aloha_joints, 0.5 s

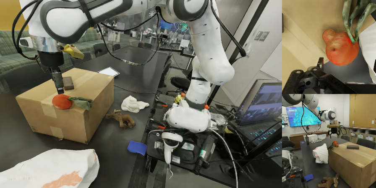R joints 19 34 10 -85 -6 119 -25, 638 317 369, 0 2 -100, -82 58 1, 87. Camera 205 647 678, 16 -83 -53, -95 -28 16
[0.323, 0.588, 0.172, -1.480, -0.110, 2.085, -0.444, 1.00]

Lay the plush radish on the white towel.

[0.325, 0.631, 0.176, -1.421, -0.135, 2.051, -0.416, 1.00]
